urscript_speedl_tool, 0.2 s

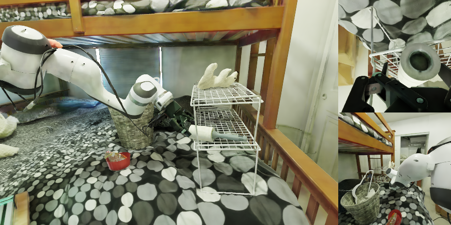R 108 315 716, 69 64 -34, 50 -7 86, 88. Camera 510, 0 30 95, 100 1 0

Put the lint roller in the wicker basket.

speedl(in_tool([0.001, 0.000, 0.030, 0.03, -0.02, 0.01]), a=5)
rq_move(1)
